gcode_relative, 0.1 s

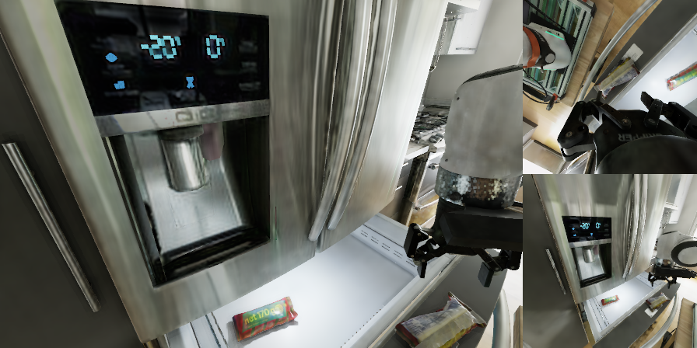R 319 47 103, -10 -1 -100, 88 47 -9, 87. Camera 338 483 457, 67 -62 -42, -69 -72 -4

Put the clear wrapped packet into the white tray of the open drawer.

G91 G1 X-2.8 Y1.4 Z-10.1 A-0.1 B-1.0 C-8.3 S86.7
